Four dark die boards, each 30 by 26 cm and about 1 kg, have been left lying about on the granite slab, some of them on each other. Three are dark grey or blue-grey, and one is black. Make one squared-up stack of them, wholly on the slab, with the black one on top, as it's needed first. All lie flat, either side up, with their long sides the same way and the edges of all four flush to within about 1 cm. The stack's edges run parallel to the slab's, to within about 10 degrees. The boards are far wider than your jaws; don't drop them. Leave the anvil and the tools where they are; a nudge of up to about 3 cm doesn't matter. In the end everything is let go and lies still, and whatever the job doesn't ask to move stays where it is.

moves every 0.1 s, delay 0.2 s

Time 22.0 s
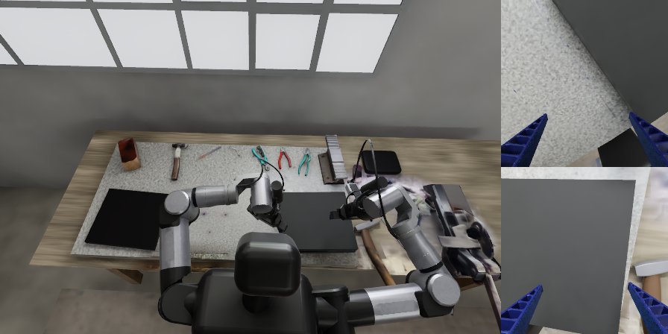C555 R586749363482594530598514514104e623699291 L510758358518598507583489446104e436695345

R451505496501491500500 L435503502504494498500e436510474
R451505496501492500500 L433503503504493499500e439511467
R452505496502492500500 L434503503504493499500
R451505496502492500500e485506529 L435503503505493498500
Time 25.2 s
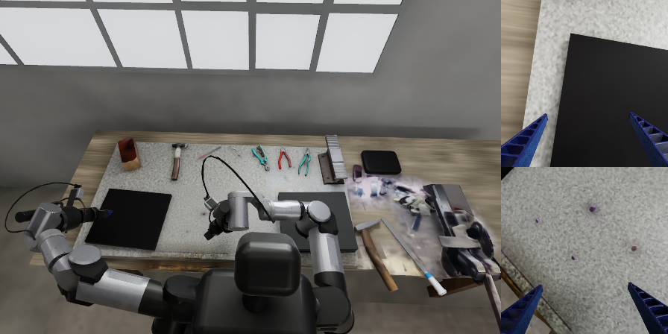C555 R463762357461590521570514570104e550710343 L337762374510581558599486502104e381693296

L501516500
R498501500 L503524498
R497502500 L503526498
R497502500 L505519497
R497502501 L506511498
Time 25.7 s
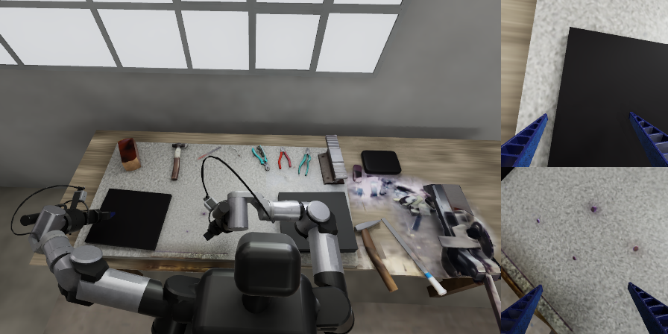C555 R463763357461590521570514570104e550710343 L338770374510581558599486503104e381694296

R496503501 L513505497499503500500
R495503501 L520503495497506499500
R495503500e497493500 L528502493495509498500
R495503501e497492500 L533500494494512499500
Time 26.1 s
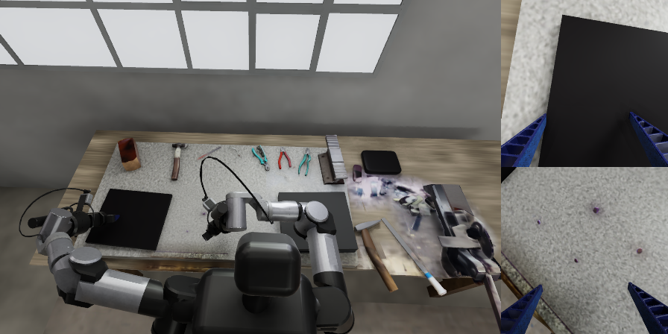C555 R461764357461590521570514570104e549710343 L342773372511582556599487499104e380693294

R496503502 L536499493493514500500
R495504501 L537498493493514500500
R494504500 L538498493494514500500
R494504501 L538498493494515500500
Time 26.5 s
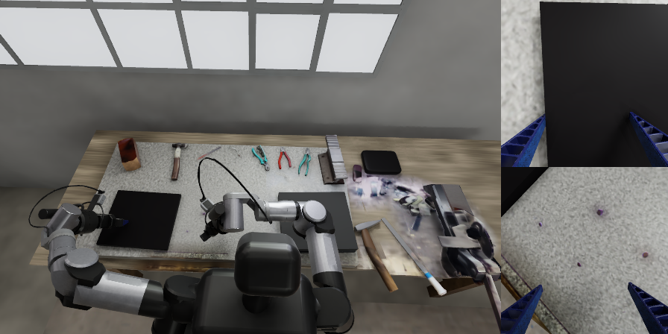C555 R459765356461590521570514570104e547709343 L355773368520588543598487483104e381689293

R494503501 L537498492493515501500
R494503501 L536498493493514501500
R494503501e496493499 L536498493494514502500
R494503501e496492500 L536498493494515502500
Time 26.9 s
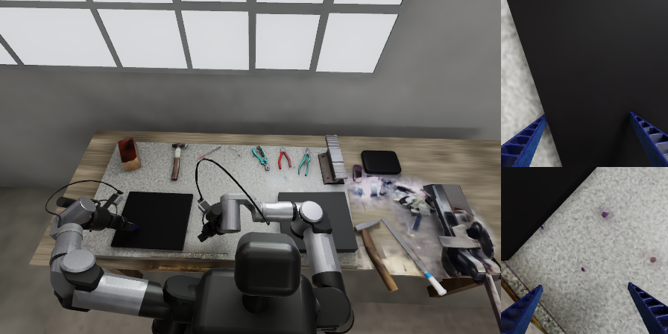C555 R456767357461590521570514570104e544709343 L369773364525592529592486464104e381687292

R496503502 L537498492493515502500
R496504500 L536499493494515503500
R496503500 L535499494495514503500
R496502501 L532499495495513503500
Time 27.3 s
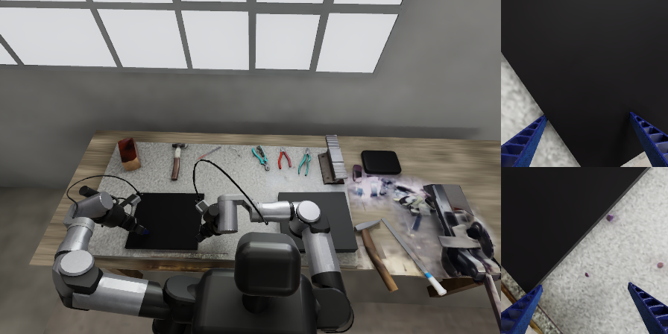C555 R454768357461590521570514570104e543708342 L381773360525596516585486450104e382686292

R497502501 L525499496496510502500
R498501501e499492500 L519498498498507501500
R498501501e499490500 L503497499499504501500
R500500503 L492495500
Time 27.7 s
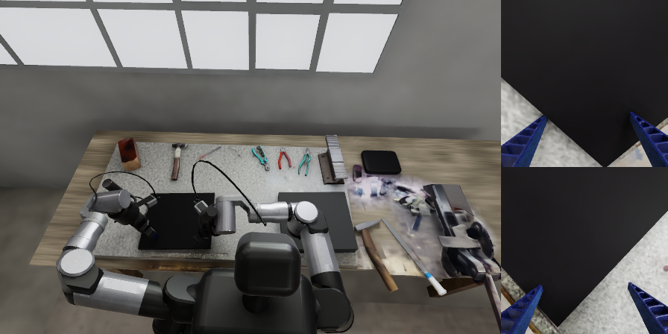C555 R452770356461590520570514570104e541708342 L392773358522598505577486437104e382686294

L492496501
L498498501
hold
hold
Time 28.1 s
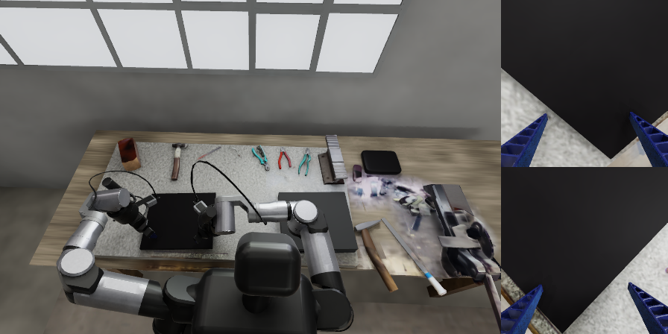C555 R452770357461590521570514570104e541706342 L390772357522598504575486436104e382686294

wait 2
R497505504500499500500 L501501501500498500500
R493511508500497500500 L503503502500496500500
R494511504 L504505502
R496508501 L503506500
R494503499 L505505499
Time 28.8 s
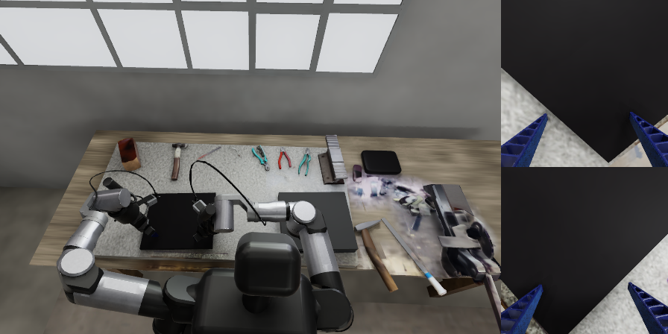C555 R450773359461590520568514572104e540707342 L391772358522597506578486439104e382686294

R493501498e494493499 L507504499
R492498497500499502500e496491499 L509502499500502499500
R491497496500498503500 L511501500500502498500
R490494496501498503500 L511498501500501497500
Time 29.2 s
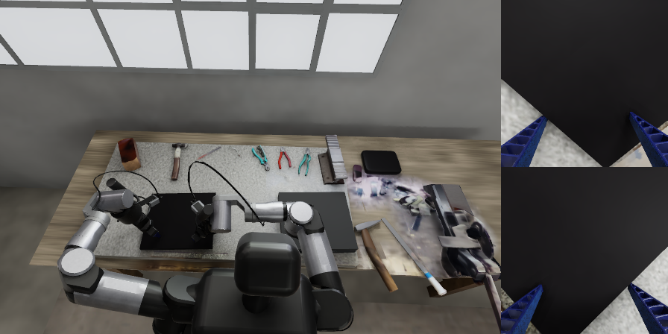C555 R449773359461590520569514571104e538706341 L392774358521598505578487438104e382687294

R489491496501498503500 L510496502500502497500
R489486496501498503500 L510490503501502498500
R490482496501498503500 L510486504
R490482496500498503500 L510486504
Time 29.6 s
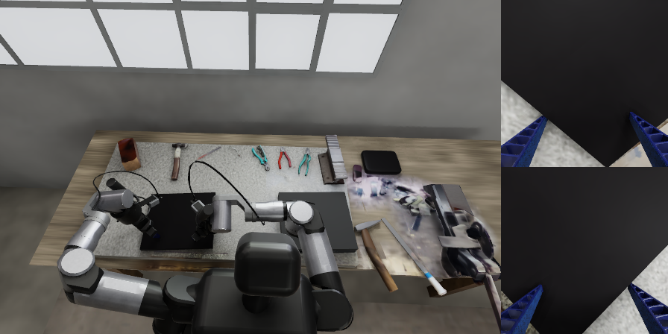C555 R449773359461590520569514571104e538705341 L392773358521598505578486439104e382686294

R491484496500498503500e499487499 L509489504
R491489497501498503500e499489499 L509493504
R490493498501498503500 L509496504
R491495496500498503500 L509497503
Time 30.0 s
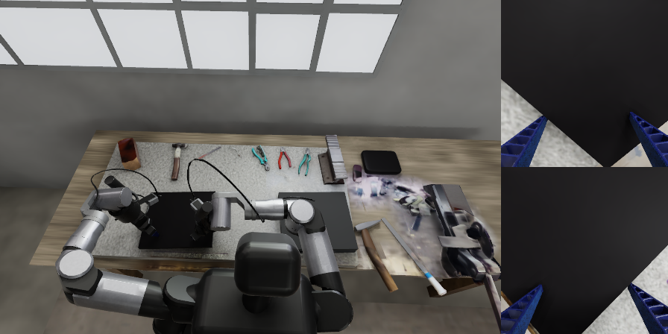C555 R449768359461590520569513571104e538702341 L392769358521598505577487438104e382685293

R490494496501498503500 L509497503
R490494496501498503500 L509498503
R490494496501498503500 L509498503
R491495496500498503500 L509498503
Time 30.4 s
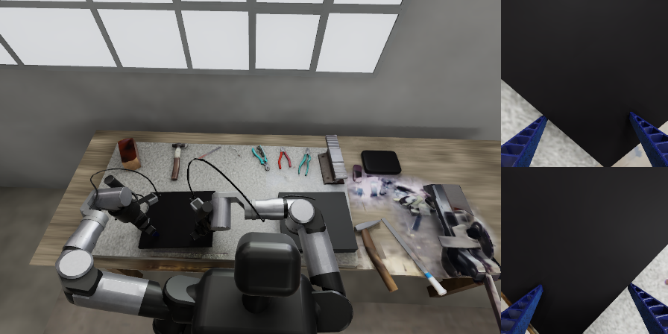C555 R449768359461590520569513571104e538701341 L392769358521598505577487438104e382685293

R491495496500498503500 L509498503
R491495496500498503500 L509498503
R490494496501498503500 L509498503
R490494496501498503500 L509498503
R491494497501498503500 L509498503
R491495496500498503500 L509498503
R489486496500498503500 L511490503501501497500
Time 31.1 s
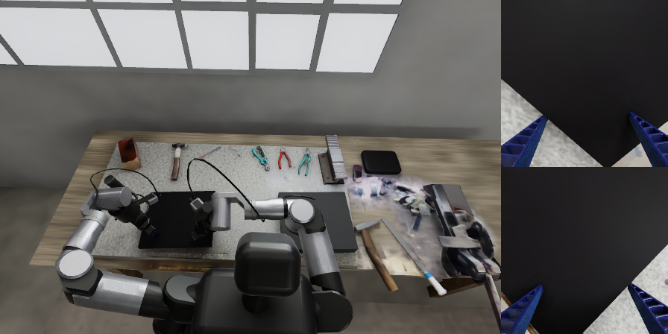C555 R449768359461590521569513571104e538700341 L392769358521598505578487438104e382685293

R487478495500497504500 L514482503501502497500
R492466496501497504500 L519471506501502497500
R499459496501498504500 L526464507501502497500
R517467498501497504500 L543473509502502497500
R533480499500497504500 L559486509502503497500
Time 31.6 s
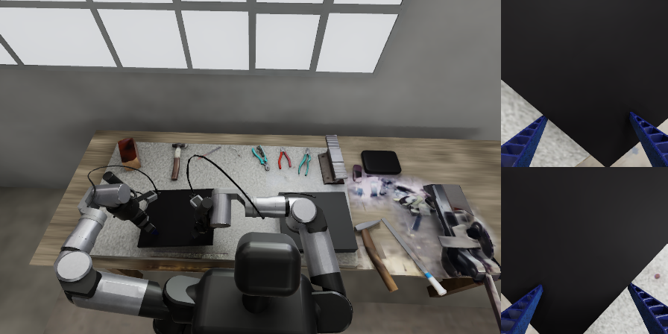C555 R451759359462590520569513571104e542697341 L395759358521598504578486439104e383684293

R541490498499497503500 L567493506502505497500
R541492497500497503500 L566495506502504497500
R542493497500497502500 L568496506502504497500
R542493498500496502500e546512496 L567495506502504497500
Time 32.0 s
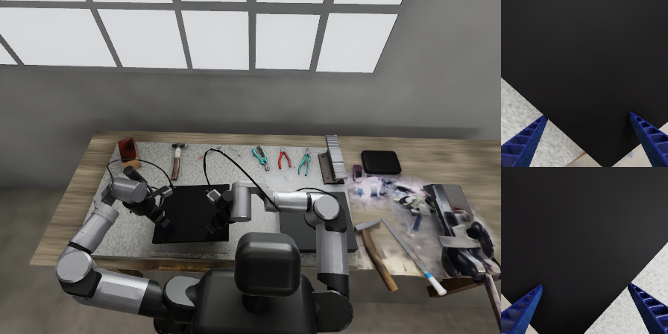C555 R472756361462590520569514571104e560696342 L416756359521598505579486440104e384685297

R542493498500497503500e546514493 L567494505502504497500
R541493498500497504500 L566495504502504497500e510522537
R541493497500497503500 L566495503502504497500e514525540
R541493498500498502500 L567495502501504496500
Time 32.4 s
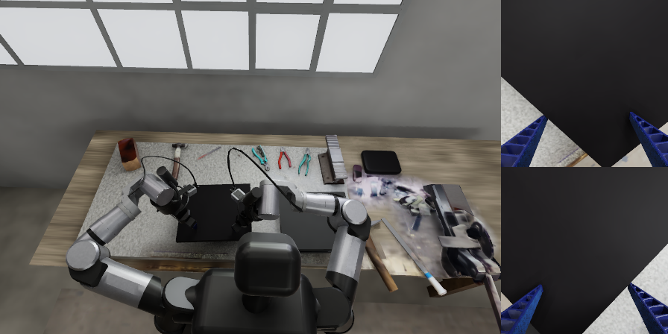C555 R495756362463591518569514571104e580698338 L439756361521598505579487440104e387690309

R542493498500497503500 L567494502502504496500
R542493498501497503500e539509476 L567494502502503496500
R540494497501498503500e535510474 L566495500502503497500
R540494497500498503500 L566495500502503497500
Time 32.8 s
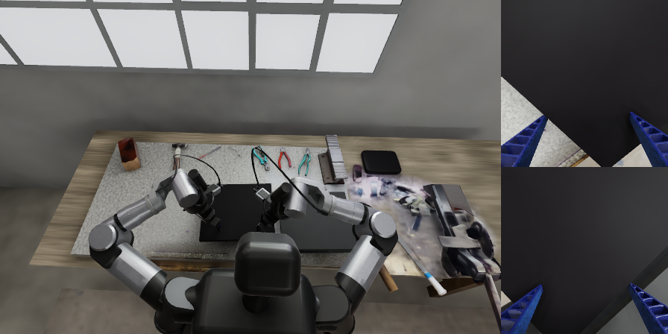C555 R516755362465592517569513571104e597699330 L459756361521598505578486440104e395697323

R541494497500498503500 L566494499501503496500
R541494497500497502500 L566493499501503496500
R540495497500498503500 L565494499501503497500
R540495497500499503500e521497467 L566494498501502496500
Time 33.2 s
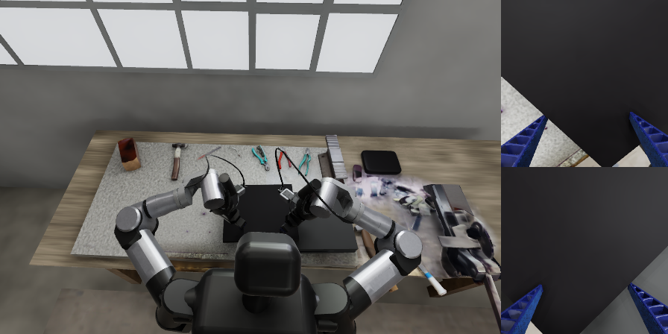C555 R542755361467593515568513572104e612699314 L485755360521598505578486439104e413699338

R540495498500499503500e517497468 L566494497501502496500
R541495497500498503500 L567493496501502496500
R541495496500498503500 L568493496502502496500
R540495497500499503500 L567493496502502496500
